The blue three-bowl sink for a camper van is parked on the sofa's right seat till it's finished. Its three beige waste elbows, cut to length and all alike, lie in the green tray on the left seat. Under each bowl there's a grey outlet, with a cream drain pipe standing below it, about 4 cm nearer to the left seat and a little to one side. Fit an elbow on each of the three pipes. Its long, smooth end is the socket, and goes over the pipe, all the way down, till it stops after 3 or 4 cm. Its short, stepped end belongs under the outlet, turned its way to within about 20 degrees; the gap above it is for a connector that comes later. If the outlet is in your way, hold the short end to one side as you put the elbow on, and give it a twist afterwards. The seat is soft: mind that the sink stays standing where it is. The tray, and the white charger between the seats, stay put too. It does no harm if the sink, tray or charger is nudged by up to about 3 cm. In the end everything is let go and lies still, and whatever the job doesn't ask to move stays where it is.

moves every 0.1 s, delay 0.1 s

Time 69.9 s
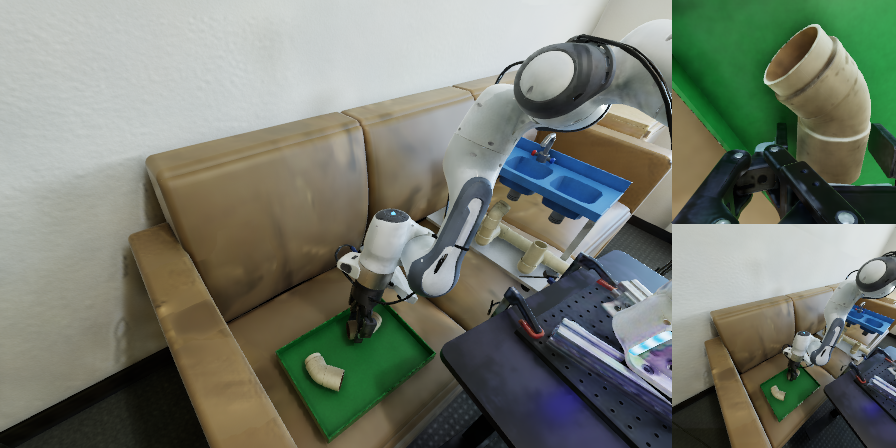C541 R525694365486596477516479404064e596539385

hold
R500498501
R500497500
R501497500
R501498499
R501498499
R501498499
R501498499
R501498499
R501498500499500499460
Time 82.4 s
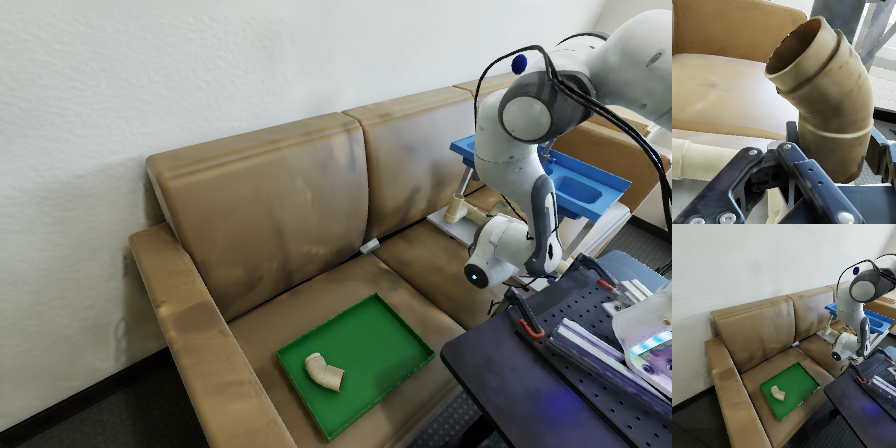C541 R671658429583510554555480419050e588535380

R504512497506501516490
R503511496506502517490
R503511496504503514490
R502512496502503510490
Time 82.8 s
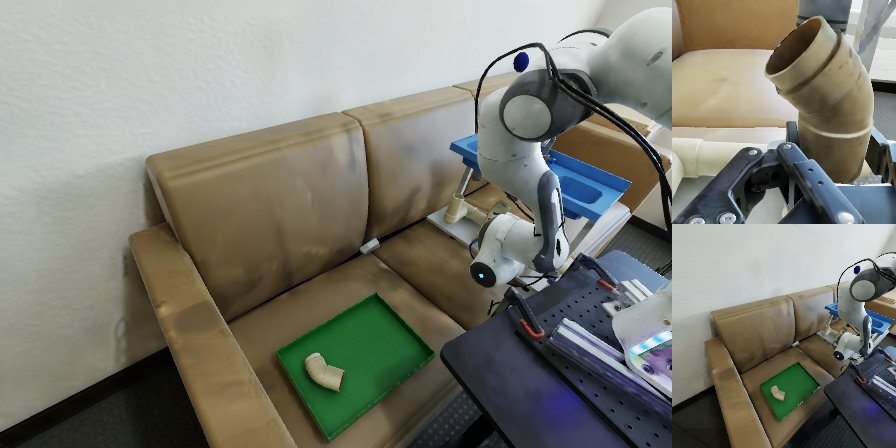C541 R671661429581518556557494418050e589534380

R501514497501507507490
R501515496500510505490
R501516495499515503490
R502517494499519502490
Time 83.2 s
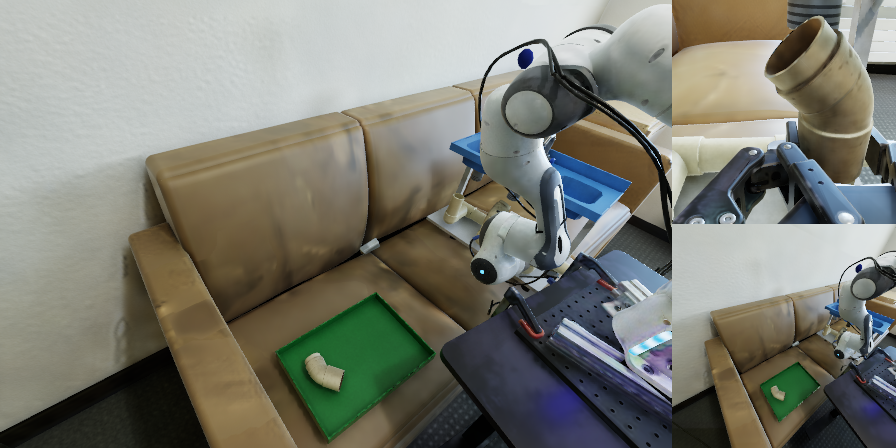C541 R671664428583521552553499415050e591534382

R501515495498516501490
R501515495498516501490
R501515494498517500490
R501513494498516499490
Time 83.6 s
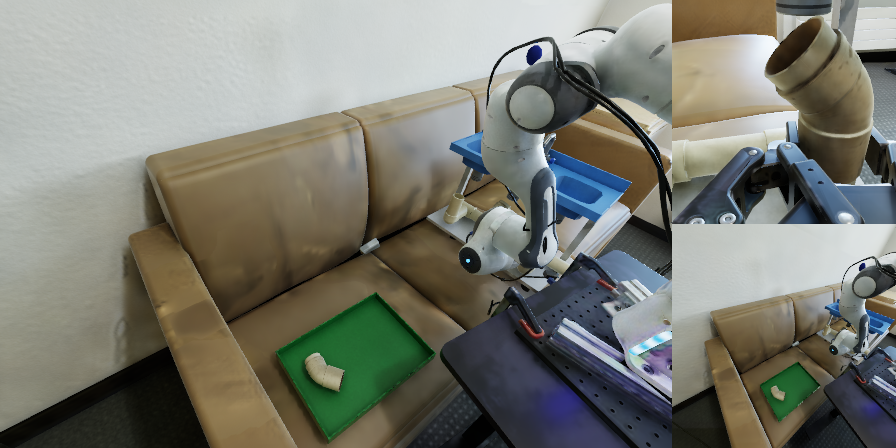C541 R672666428589523539540500409050e595534385

R501512495498513499490
R501511495498509498490
R500509495498506498490
R500508496498504498490
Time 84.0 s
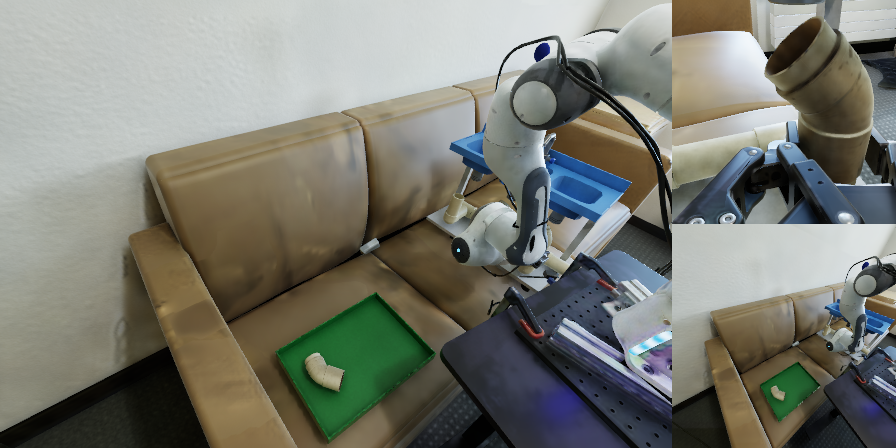C541 R672667428592524531532500405050e598534387

R500507496498503497490
R500506496498503497490
R500506496499503498490
R500505497
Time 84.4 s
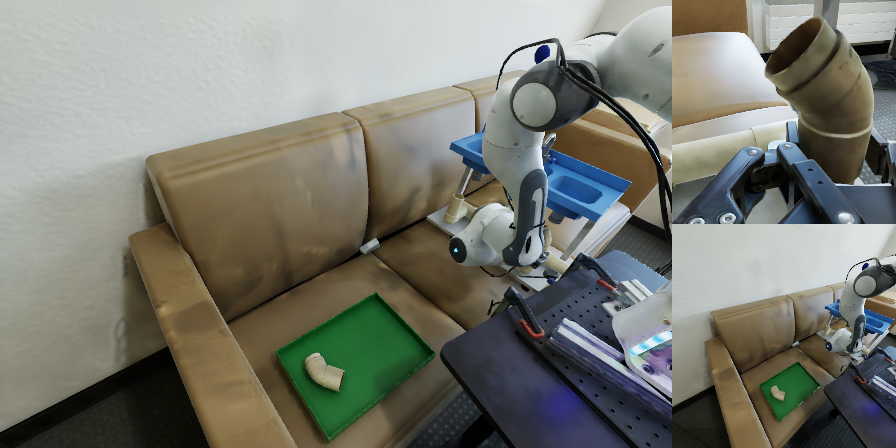C541 R672668427593523530531498405050e598535387

R500504497
R500503497
R500503497
R500503497
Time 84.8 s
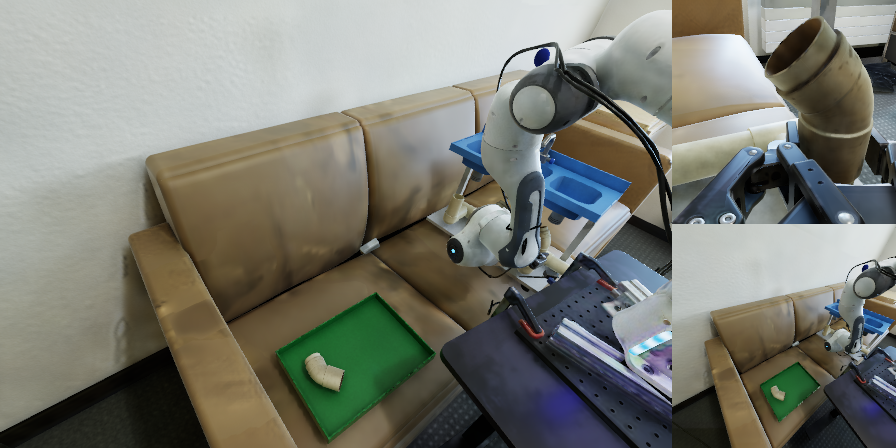C541 R672669427593522528529498404050e599536388

R500502497
R500502497
R500502497
R500502497
R500502497
R500502497
R500502497
R500502498
R500502497499502501490
R501502497499504501490
R501502496499510500490
R501501495499516500490
R501501495499520499490
R501501494498522499490
